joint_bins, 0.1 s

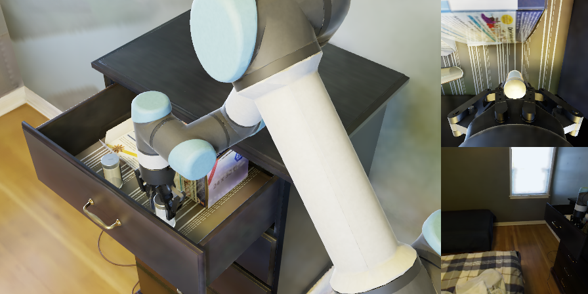R joints -189 -46 109 -153 -90 80, 585 46 -114, -1 0 -100, -100 -3 1, 42. Camera -62 564 818, 50 -55 -67, -74 -67 0

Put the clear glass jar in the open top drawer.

128 128 128 128 128 128 71
